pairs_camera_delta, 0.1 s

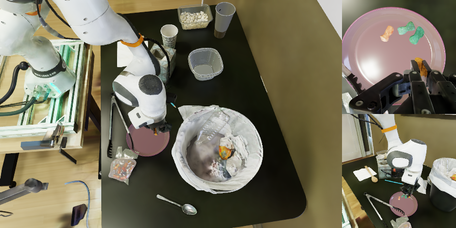R -60 71 1003, 0 45 89, 96 25 -12, 11. Camera 994, 0 -45 -89

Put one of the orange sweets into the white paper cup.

position x=+1 y=+2 z=+2 rotation rx=-0.1 ry=+0.1 rz=+0.4 grip=-11
